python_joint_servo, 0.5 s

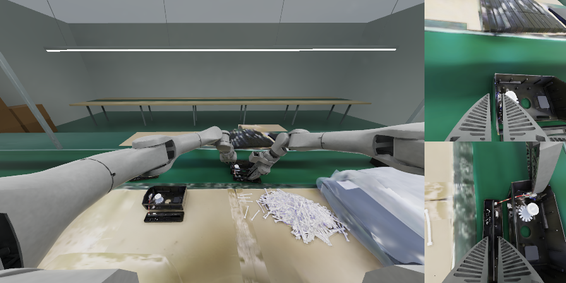R joints 17 -56 -109 -84 33 -18 43, 478 -220 23, 26 33 -91, 97 -13 23, 17. L joints -2 4 82 -50 -114 33 42, 580 -108 61, 54 -24 -81, -17 -97 17, 22. Base. Camera -121 25 595, 89 0 -46, -1 -100 0
right.servo_j([0.295, -0.976, -1.910, -1.474, 0.571, -0.322, 0.745])
right.gripper.move(0.017)
left.servo_j([-0.039, 0.072, 1.431, -0.877, -1.993, 0.571, 0.725])
left.gripper.move(0.022)
base.move(0.000, 0.000, 0.000)

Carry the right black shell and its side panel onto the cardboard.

right.servo_j([0.288, -0.972, -1.907, -1.467, 0.577, -0.311, 0.745])
right.gripper.move(0.018)
left.servo_j([-0.036, 0.067, 1.435, -0.869, -1.986, 0.569, 0.717])
left.gripper.move(0.024)
